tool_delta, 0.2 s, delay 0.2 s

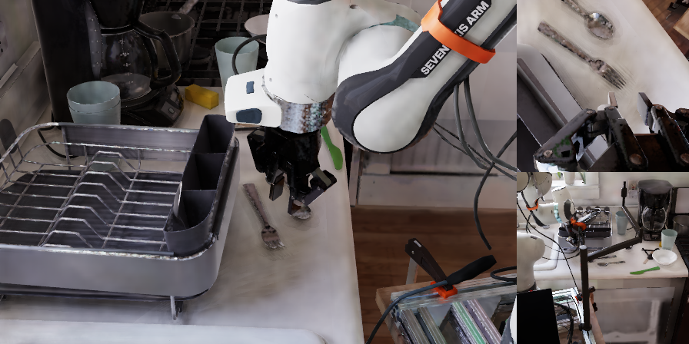R 38 554 777, -5 97 25, 72 21 -66, 30. Camera 669, 0 55 84, 100 0 0

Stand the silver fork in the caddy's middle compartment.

R523483545510521462501
